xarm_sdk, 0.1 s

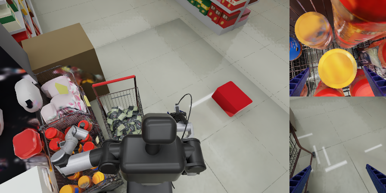R 434 -231 211, 79 10 -60, 13 -99 1, 103. L 141 614 163, -17 47 -87, 94 34 0, 102. Camera -167 39 1485, 51 -1 -86, -1 -100 0
right.set_servo_cartesian([433.7, -231.5, 211.4, 179.0, -52.9, 8.2])
right.set_gripper_position(850)
left.set_servo_cartesian([140.9, 614.4, 162.7, 179.7, -29.6, 110.0])
left.set_gripper_position(842)

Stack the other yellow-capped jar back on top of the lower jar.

left.set_servo_cartesian([141.9, 614.4, 138.3, 179.7, -29.6, 110.0])
left.set_gripper_position(848)
